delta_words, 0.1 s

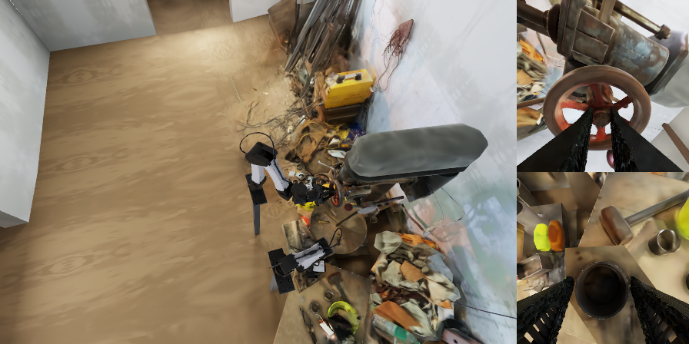R 386 1787 277, 61 79 -5, -7 -1 -100, 80. L 367 1148 541, 98 -1 18, -8 -93 35, 25. Camera 1599, 0 87 50, 100 0 0

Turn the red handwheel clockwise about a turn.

R right 5 up 26 away 2 tipaway 1 open 1 L near 5 cw 1 close 25
